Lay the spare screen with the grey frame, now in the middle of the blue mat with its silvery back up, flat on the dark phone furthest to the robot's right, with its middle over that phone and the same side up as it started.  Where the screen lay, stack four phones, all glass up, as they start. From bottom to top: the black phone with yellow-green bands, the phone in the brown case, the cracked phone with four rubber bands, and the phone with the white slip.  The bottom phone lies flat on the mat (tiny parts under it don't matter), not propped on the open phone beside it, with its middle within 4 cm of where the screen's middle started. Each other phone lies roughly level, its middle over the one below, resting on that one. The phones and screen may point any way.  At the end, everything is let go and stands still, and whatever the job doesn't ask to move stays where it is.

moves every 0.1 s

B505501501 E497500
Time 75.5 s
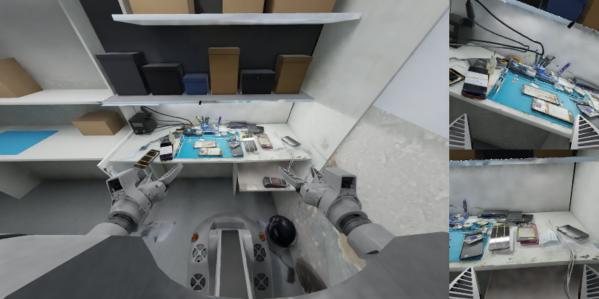C541 R569601335499536593600501501119e551558173 L438602333497536593594469515119e458560171 E500542

B510502503
B514503504
B518504505
B520506505
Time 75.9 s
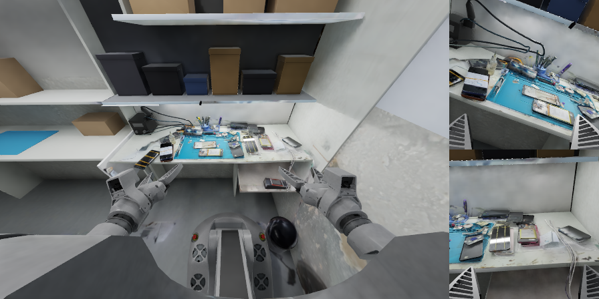C542 R572600333501536593600501499119e551557172 L440601334499536593594469514119e458559171 E500542

B521506505
B521507505
B521507505
B521507505
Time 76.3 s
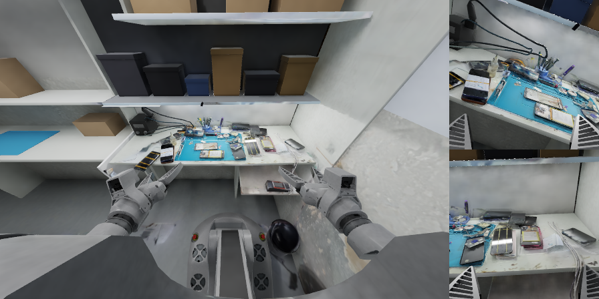C542 R570602334501536593600501499119e549559173 L439602336499536593594469513119e456561172 E500542

B521507505
B521507505
B521507505
B521507506
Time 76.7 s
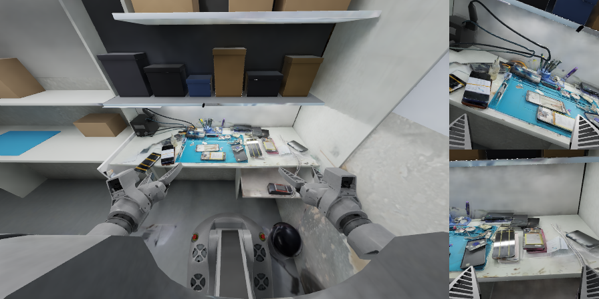C541 R574602335500536593600501499119e554559173 L442603335498536593594469514119e461561172 E500542

B521506506
B521506505
B521506505
B521507505
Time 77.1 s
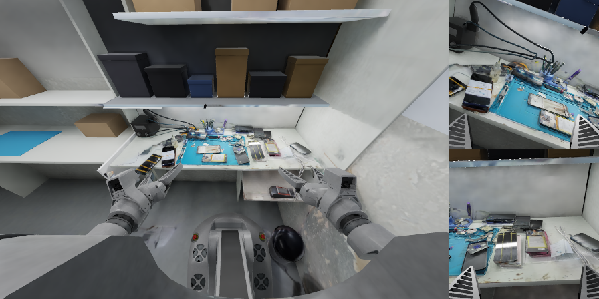C541 R570599334501536593600501499119e549557172 L439600335499536593594469514119e456559172 E500542

B521507506
B521507506
B521507505
B521507505
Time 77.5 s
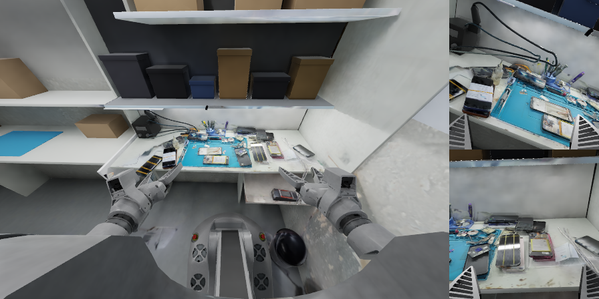C541 R574600335500536593600501499119e553557173 L442601335498536593594469514119e461559172 E500542

B521507505
B521507505
B521506505
B521506506
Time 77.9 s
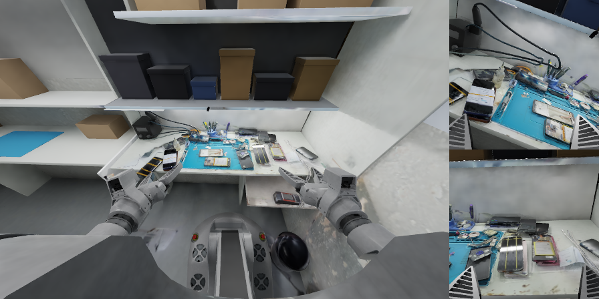C542 R571600336500536593600501499119e550557174 L439601336498536593594469514119e457559173 E500542

B521506506
B521507506
B521507505
B521507505
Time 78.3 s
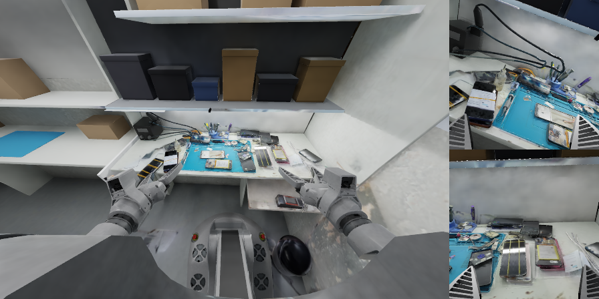C541 R571601336501536593600501499119e550558174 L439602337498536593594469514119e457560174 E500542

B521507505
B521507505
B521507506
B521506506
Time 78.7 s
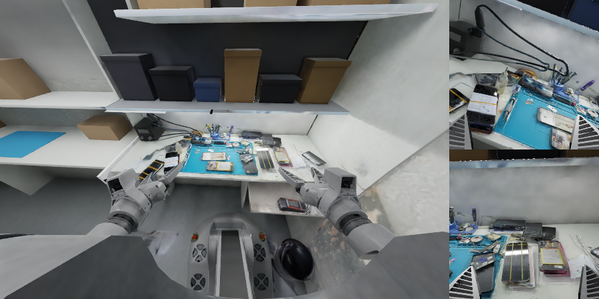C541 R572599337500536593600501499119e550556175 L440600338498536593594469514119e458558175 E500542

B521506505
B521506505
B521507505
B521507506
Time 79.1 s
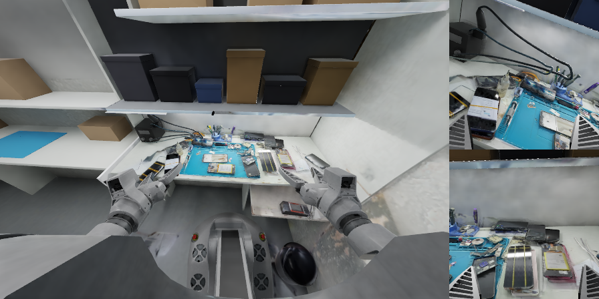C542 R571598332501536593600501499119e550555170 L439599333498536593594469514119e457557169 E500542

B521507506
B521507505
B521506505
B521506505
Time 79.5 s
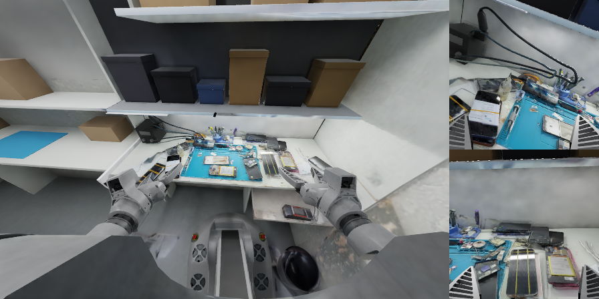C541 R566598337501536593600501499119e545555175 L434599338498536593594469514119e452558175 E500542

B521506505
B521507505
B521507506
B521507506
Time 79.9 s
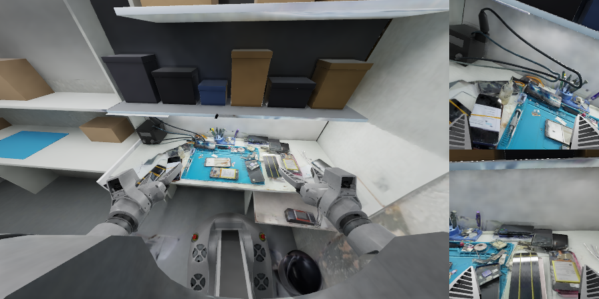C542 R568602338501536593600501498119e546559176 L436603339499536593594469513119e453561176 E500542

B521507506
B522506505
B522506505
B522506505
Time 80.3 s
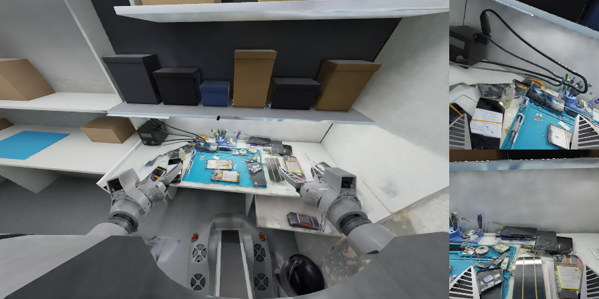C542 R572603337500536593600501500119e552560175 L440604337498536593594469514119e459562174 E500542

B521507505
B521507505
B521507505
B521507506
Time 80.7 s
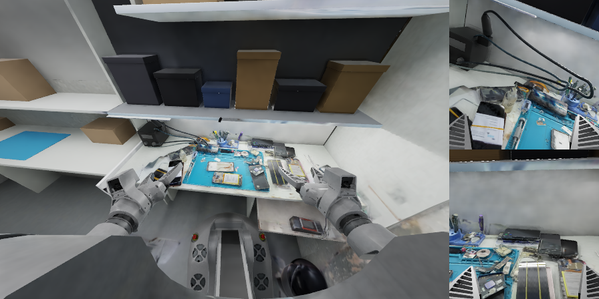C542 R570595333500536593600501500119e550552171 L438596332498536593594469514119e458554169 E500542

B521506506
B521506505
B521506505
B516505504
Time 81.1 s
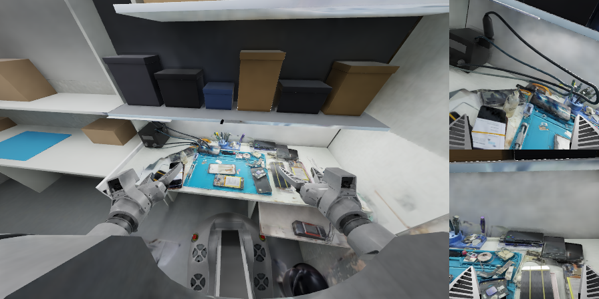C541 R571599336501536593600501499119e550556174 L439600337499536593594469514119e457558174 E500542

B512504503
B507503502
hold
hold
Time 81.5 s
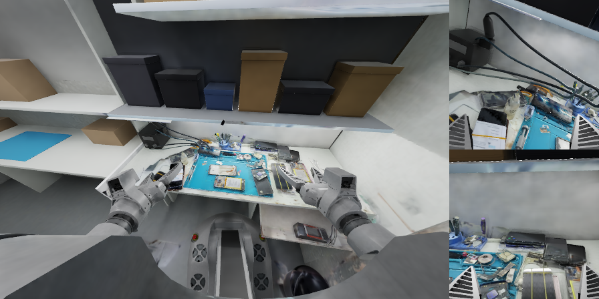C541 R568599334500536593600501500119e548557172 L436600334498536593594469514119e455559171 E500542

hold
R488506505499493499473 L497513505496500504475
R476513510498487498473 L495526510493500507475
R469516513498484498488 L494530513492500509490e468532520
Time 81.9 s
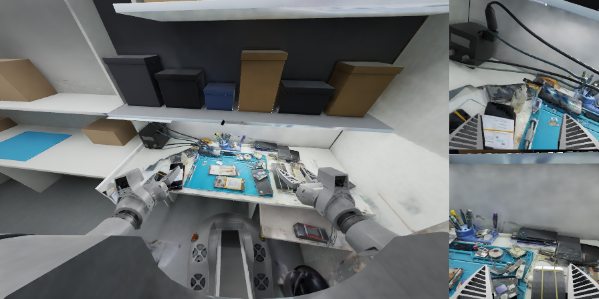C541 R563602336493538592600499508089e552560174 L435605335496541591595474516091e453563174 E500542

R469515514498483498500 L494530514492500509500e465531523
R469514514498483498500 L497530514492501509500
R469514514498484497500 L496530514492500509500
R469514514498484497500 L493529514491499509500
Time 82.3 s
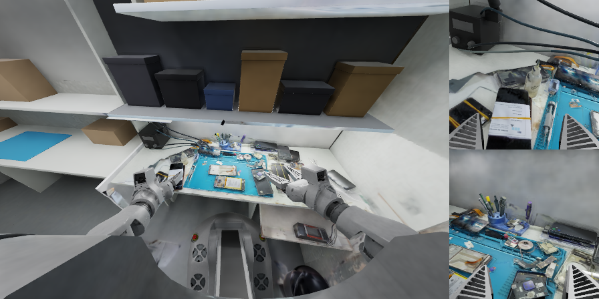C541 R549610341471543586594497534090e565573183 L432620340488553584598490520093e442577185 E500542

R470514514498483497500 L492529515491500509500
R471514514499483498500 L492529515492500510500e484527536
R471514515499484498500 L492529515492500510500e486523536
R471514514498484497500 L495517509495500506500
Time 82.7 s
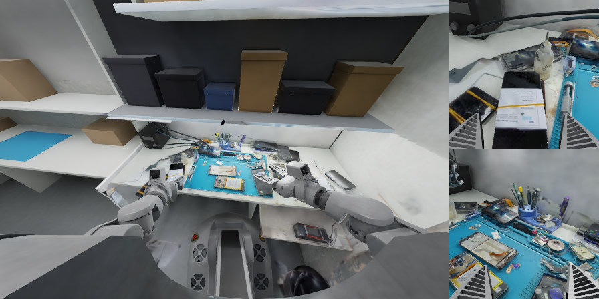C541 R539616344456546577585496552090e576582195 L430631345482560578598503520093e437586197 E500542

R470513514498483497500 L497504505
R470513515498483497500 L498499501
R471514515499483497500
R472513515499484497500 L498500500
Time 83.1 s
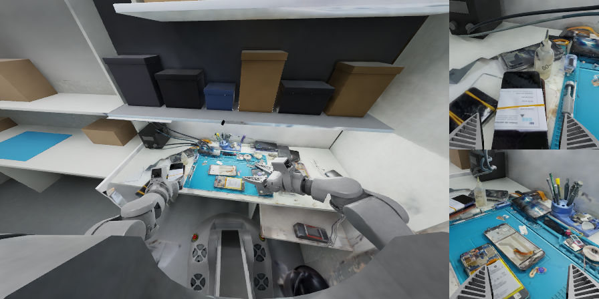C541 R525624349439551561569496573090e588589215 L429632346481561577598505520093e437587199 E500542

R472512516499484498500 L498500500
R473511517499484498500
R474511518499484497500
R473510518499484497500
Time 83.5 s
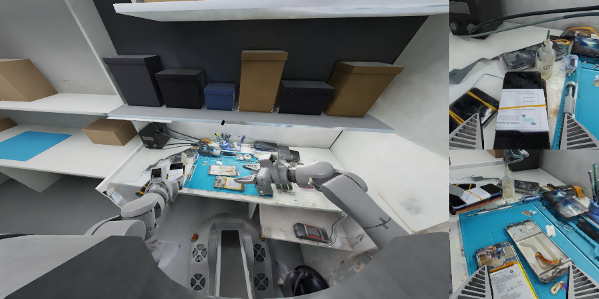C541 R512631352428555543550498587090e594591235 L429632346481561577598505520093e437588200 E500542

R474508520500484497500
R476507523500484497500
R477506526500484497500
R488500521502491498500
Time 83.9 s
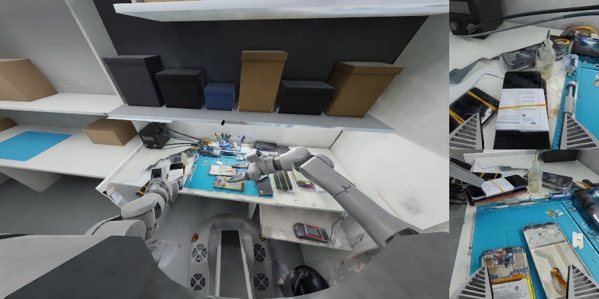C541 R502636357423559525530499595090e593591256 L429632346481561577598505520093e437588200 E500542

R490496522502492499500
R485502516500490499500
R486499521501490499500
R492496516501495499500
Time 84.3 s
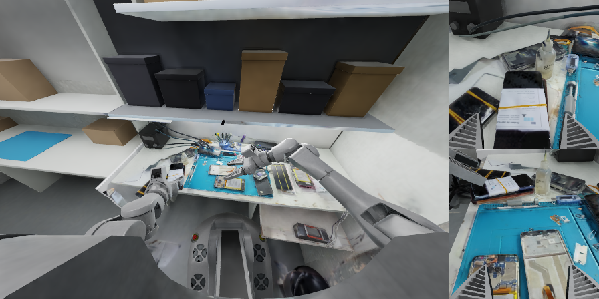C541 R497638362421560515518499598090e590589269 L429632346481561577598505520093e437588200 E500542

R493496513501496499500
R492500509500495499500e499491523
R492499511500495500500e500490524
R496496513501496500500
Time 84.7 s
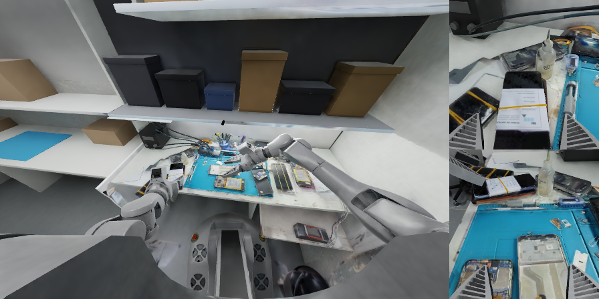C541 R494639365421561509512500599090e588587277 L429632346481561577598505520093e437588200 E500542

R496497509501496500500
R494498506501497500500
R495499506501497499500 Le495499499
R495499505500497499500e502491514 Le495498499
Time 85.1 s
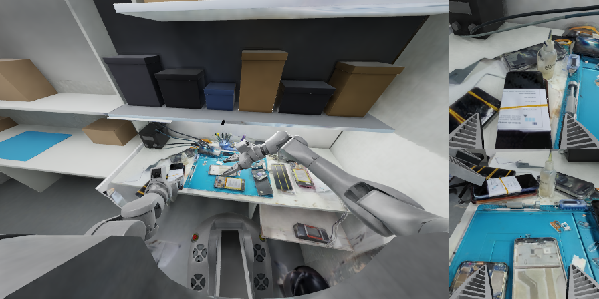C541 R492639367422562506508501600090e586585281 L429632346480561577598506520093e436587200 E500542

R495498506500497500500e503490514
R500496508
R500497505
R499498501
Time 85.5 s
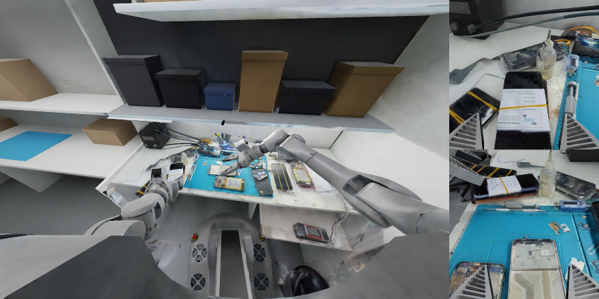C541 R492639368422562505506500600090e587583284 L429632346481561577598505520093e436587200 E500542

R499498500
R498498500
R498498499
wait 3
R486502503 L498505510
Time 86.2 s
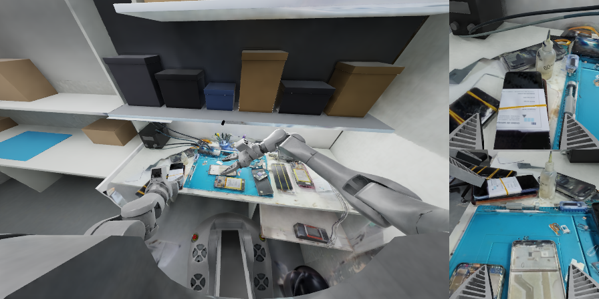C541 R490638368421562504506500600090e586583285 L429633346481561577598505520093e435588200 E500542

R475505507 L496509518
R480504508 L498506516
R484504507 L501506512
R485507507500502499500 L501508511
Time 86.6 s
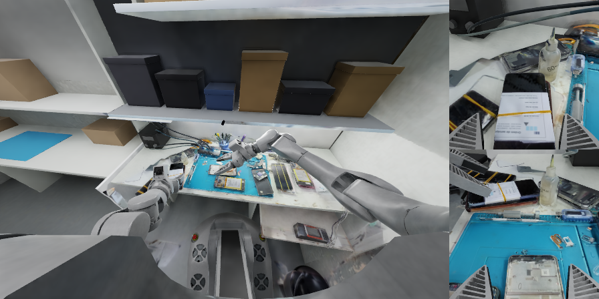C541 R483640370421561504505500600090e581584287 L427636351480561577598506521093e435590205 E500542

R486507506 L500508511
R489506505e495498505 L500506509
R494508504e498498504 L501505506
R498507504 L502505504
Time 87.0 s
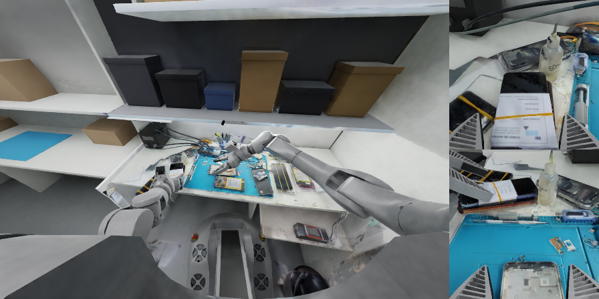C541 R478643371421562505506500600090e578583289 L426639354480561577598506521093e434591207 E500542

R498507502 L502505503
R498506501 L502504503
R499506502 L502503503
R499507502 L502503503
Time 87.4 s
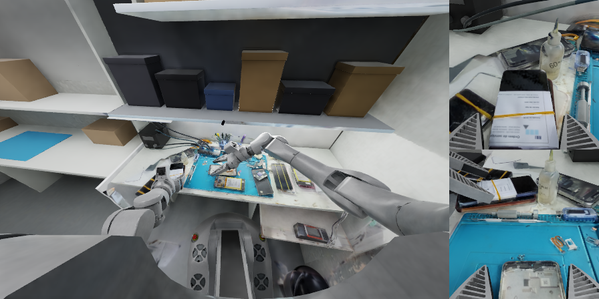C541 R477645371421561505507501600090e577584289 L426641355480561577598505521093e434591207 E500542

R499507502 L502504502
R500506502 L502503502
R501504502 L502501501
R502502502 L502499501
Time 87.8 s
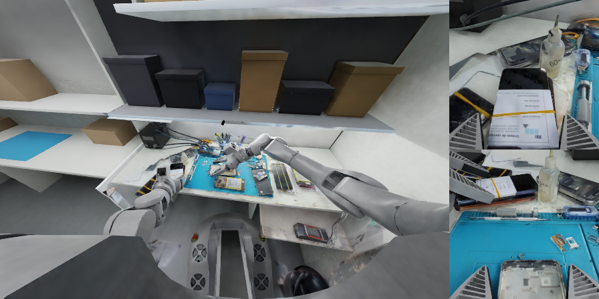C541 R476646371421561505507501600090e576584289 L426642355480561577598505521093e434591208 E500542

R502501502 L502499501
R501502502 L502499501
R501501501 L502499501
hold
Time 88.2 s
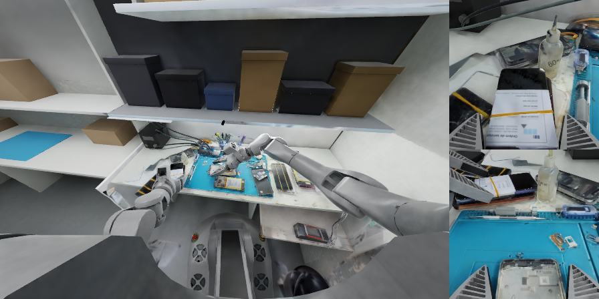C541 R476646372421562505507500600090e576584289 L427642355481561577598505520093e434591208 E500542

hold
R500500500501500500471 L500499500500500500470
R500500500501500500471 L500499500500500500470
R500501499500500500487 L500500500500500500486
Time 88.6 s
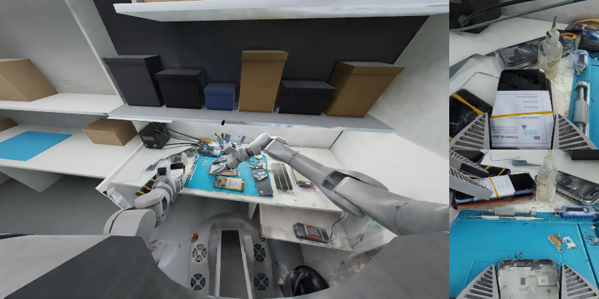C541 R476646372422562506507499600073e576584289 L427642355481561577598505520074e434591208 E500542

R500501499500500500490 L500501500500500500490
R500501499500500500490 L500500500500500500490
R500501499500500500490 L500500500500500500490
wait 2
R502495500 L500493500
R503490500 L500486500
R505482500 L499475501
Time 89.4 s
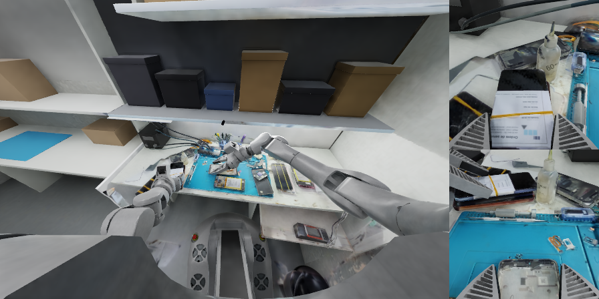C541 R477644372422562506507499600073e578584289 L427638355481561577598505520074e434592208 E500542

R506476499 L499469501
R504483499 L500478501
R502493500 L500491501
R500497500
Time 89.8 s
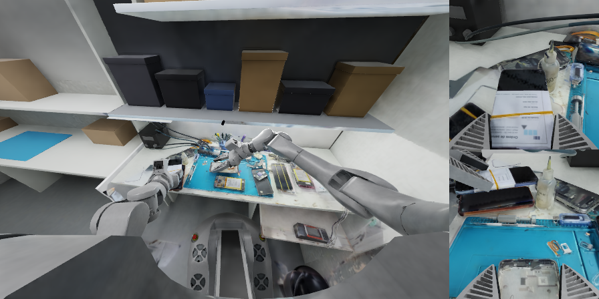C541 R479639372422562506507499600073e580583289 L427632355481561577598506520074e435593210 E500542

R500497500
R499497500
R499497500
R499497501
R500497501
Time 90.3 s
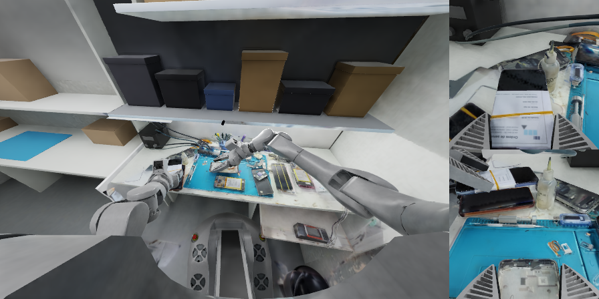C541 R479639371422562506507499600073e580583289 L427632355481561577598505520074e435593210 E500542

R500498501
hold
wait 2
R513496494500504500490 L487500506500501500490
R526492488500508500490 L474500511500503500490
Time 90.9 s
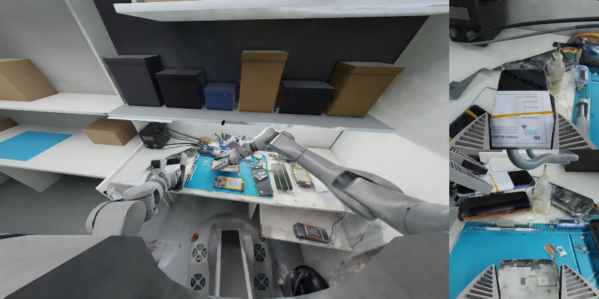C541 R481635372421561509511498599073e583583286 L423632356481561577598505520074e433593211 E500542

R533498481499510500490 L472500514500505500490
R534501479498510499490 L474501515500505499490
R535501479498510499490 L472502515500505499490
R533501480499510499490 L472502514500505500490
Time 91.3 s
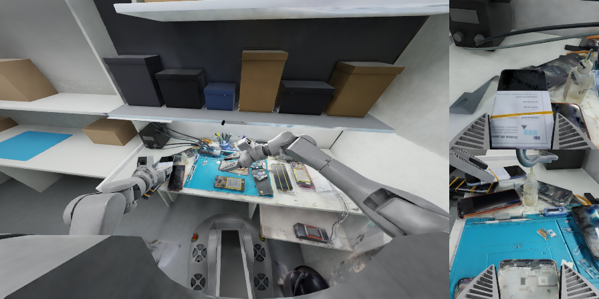C541 R494631367423561521525499597073e595584273 L410632361486561578599504514074e423591215 E500542

R534504482499510499490 L472501515500505500490
R536505485498510499490 L471501516500505500490
R536506487498510499490 L471501515500505500490e468487510
R536508489498510499490 L471501515500505500490e468485509
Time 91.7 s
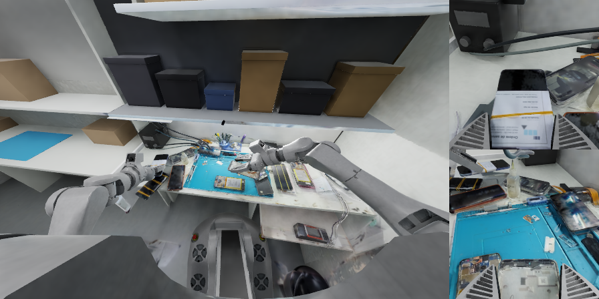C541 R509630365427561532539498592073e603584261 L398633366492561579600503508074e412588219 E500542

R536509491498510500490 L468501515500505500490
R535509493498510500490e506500469 L469501515500505500490
R534509493499510500490e504500470 L470501515501505500490
R535509493499510500490 L469501515501505500490
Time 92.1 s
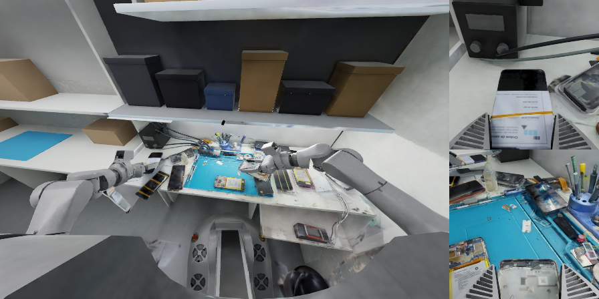C541 R524630365433561542553499585073e606583250 L386634372497561579600502502074e402582223 E500542

R533508493498509500490 L469501514500505500490
R533506494498509500490 L469500515500505500490
R535506495499510500490 L468500516500504500490
R534508494499510500490 L467500515500504500490
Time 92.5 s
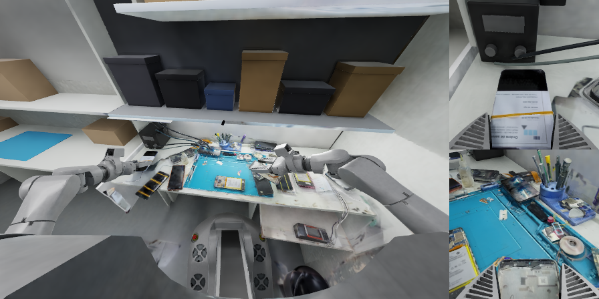C541 R539630365439561551564499577073e608582241 L374635377502561579600501496074e394576229 E500542

R533508494498510500490 L467499515500505500490
R534506496499510500490 L467500515500505500490
R534506496499510500490 L466499515500504500490
R533506495499510500490 L474505511
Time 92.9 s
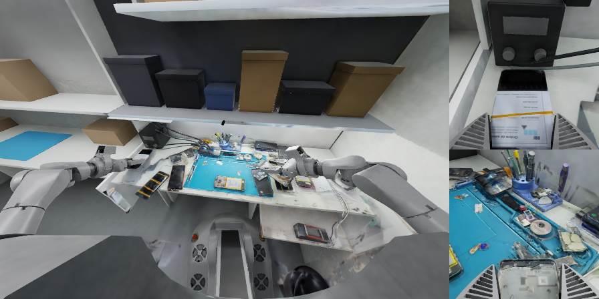C541 R553630366447561559574499567073e608581233 L362636382508561578600500490074e388570238 E500542

R534505496499510500490 L481510508501502501490
R534506496498510500490 L487514505
R535506496498510501490 L490510503
R535505497499510501490e490504486 L496507501
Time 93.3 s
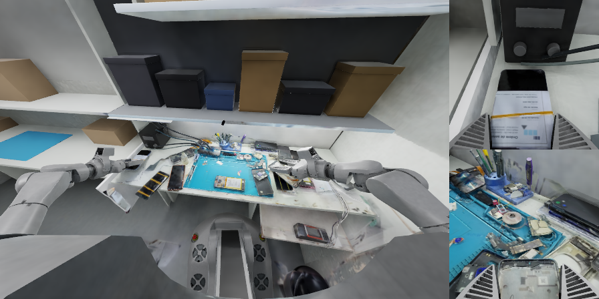C541 R565630366454561565582499558073e606582228 L358641384509561579599500489074e387569242 E500542

R536506497499510500490e490505487 L499507500
R537506497499511500490 L500506499
R538505498499511500490 L500503499
R537505498499510500490 L500502499
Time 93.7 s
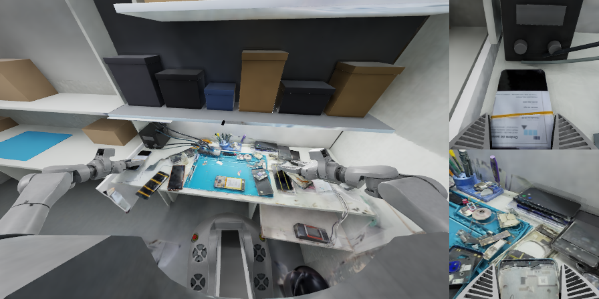C541 R582630367465561571590500544073e603583224 L358642384509561579599500489074e387569242 E500542

R537505498499510500490 L500502499
R538505498499511500490 L500502499
R536505497499511500490 L500502499
R536505497499511500490 L500502499
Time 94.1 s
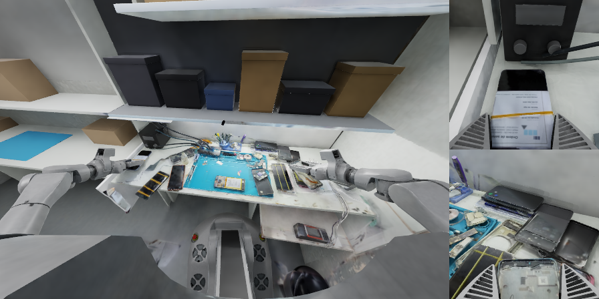C541 R596630367476561576595500531073e601585223 L358642384509561579599500489074e387569242 E500542

R538505498499511500490 L500502499
R537504498499510500490
R537502500500510500490
R538502501500511500490
